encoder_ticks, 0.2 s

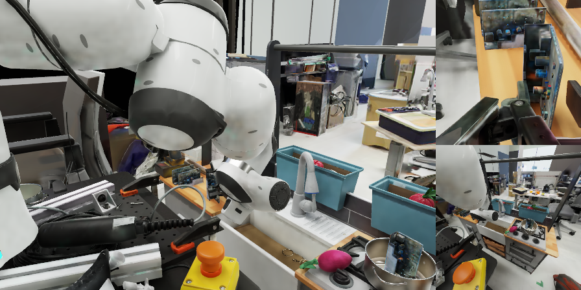R joints -45 90 47 -95 25 146 40, 584 215 57, 11 93 -34, 99 -10 3, 38. Camera 70 -558 512, 53 79 -31, 83 -56 0
1540,3077,2580,969,2336,3709,2508,38

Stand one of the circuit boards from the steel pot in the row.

1538,3080,2582,969,2338,3711,2507,38
